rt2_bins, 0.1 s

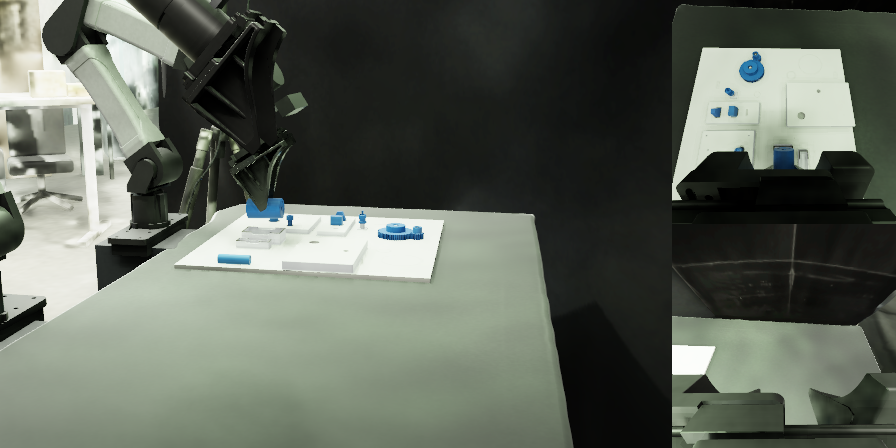R 337 -243 236, 75 2 -66, 3 -100 1, 73. L 211 224 74, 54 -1 -84, -1 -100 1, 29. Camera 558 -1025 333, -17 96 -22, 98 18 0

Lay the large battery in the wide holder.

0 128 128 128 128 128 128 3 128 128 126 128 128 128 255
